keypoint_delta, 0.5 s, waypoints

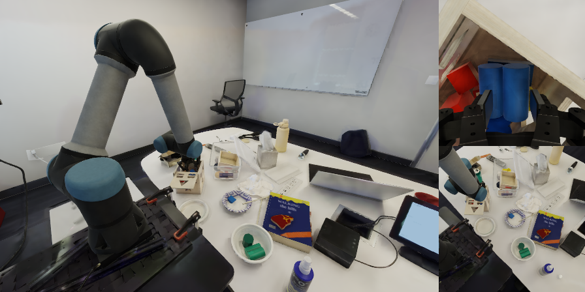R -169 561 808, 11 99 7, 85 -13 50, 38. Camera 663, -1 45 89, 100 2 0

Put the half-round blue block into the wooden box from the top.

R500446500505500502497501497
